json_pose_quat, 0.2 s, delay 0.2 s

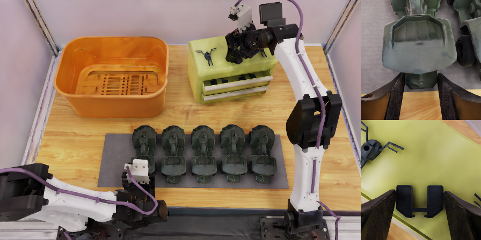R 536 -148 211, 53 55 -65, 70 -71 -3, 63. L 150 156 42, 91 -4 -41, -5 -100 -1, 43. Camera -183 21 969, 51 2 -86, 1 -100 -1
{"right": {"position": [0.536, -0.148, 0.211], "rotation": [0.172, -0.841, -0.340, -0.384], "gripper": 0.063}, "left": {"position": [0.150, 0.156, 0.042], "rotation": [0.008, 0.840, -0.025, 0.542], "gripper": 0.043}}

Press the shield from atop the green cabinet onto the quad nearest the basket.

{"right": {"position": [0.487, -0.103, 0.265], "rotation": [0.141, -0.862, -0.282, -0.398], "gripper": 0.049}, "left": {"gripper": 0.029}}
